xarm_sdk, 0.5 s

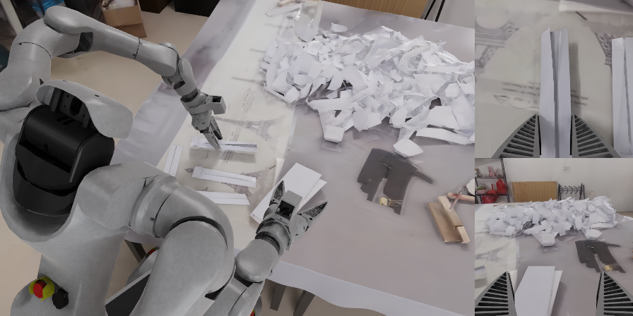R 345 -274 234, 92 -1 -39, -2 -100 -1, 118. L 529 127 55, 14 -31 -94, -92 -40 0, 42. Camera -163 -361 985, 55 32 -77, 50 -87 0
right.set_servo_cartesian([345.0, -274.2, 234.4, -178.2, -66.9, -2.6])
right.set_gripper_position(839)
left.set_servo_cartesian([528.9, 127.2, 54.5, -179.8, -19.9, -66.6])
left.set_gripper_position(300)

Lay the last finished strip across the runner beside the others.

right.set_gripper_position(834)
left.set_servo_cartesian([516.0, 92.0, 29.1, -179.8, -19.9, -71.0])
left.set_gripper_position(213)
